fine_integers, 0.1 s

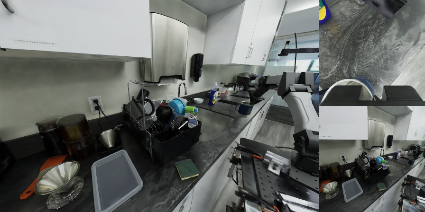R 278 -518 108, 42 -42 -80, -71 -70 0, 4. Camera 126 618 410, 74 -57 -35, -61 -79 -1
27823,-51806,10815,25583,-10733,8477,434

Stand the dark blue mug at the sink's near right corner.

27775,-51529,10285,25737,-10743,8358,0
